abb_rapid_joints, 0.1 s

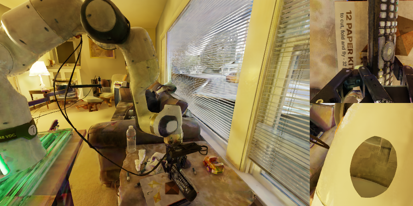R joints 1 58 -2 -106 -33 161 -64, 572 -20 77, 0 -20 -98, -99 -10 2, 42. Camera 346 -469 579, 26 93 -27, 96 -26 2
MoveAbsJ [0.8,57.6,-2.2,-105.6,-33.2,160.8,-63.7], vmax, fine, tool0;
g_MoveTo 41.7;

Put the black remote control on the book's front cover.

MoveAbsJ [1.0,58.4,-2.5,-104.6,-33.5,161.4,-63.3], vmax, fine, tool0;
g_MoveTo 1.7;
